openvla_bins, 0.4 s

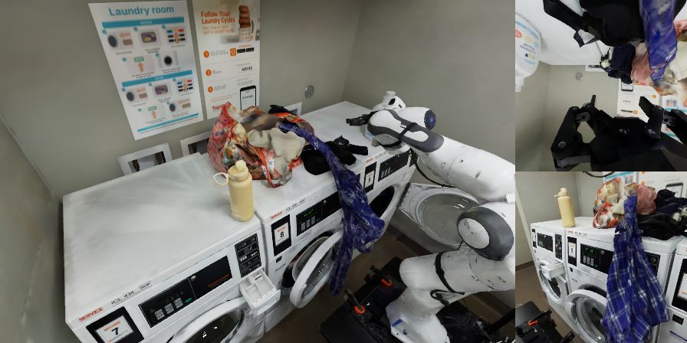R 446 -243 1102, -36 -21 91, -91 28 -30, 88. Camera 752, 0 -80 -60

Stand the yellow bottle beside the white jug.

92 148 106 125 118 120 255
